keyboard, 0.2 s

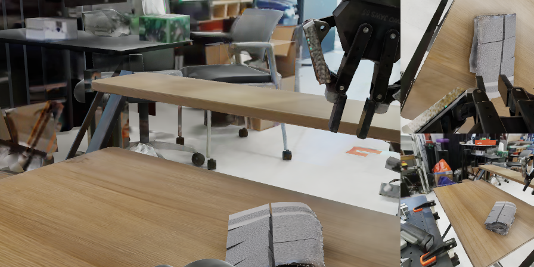R 144 139 571, -21 98 3, -97 -22 14, 24. Camera 312, 0 26 97, 100 0 0

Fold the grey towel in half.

esc
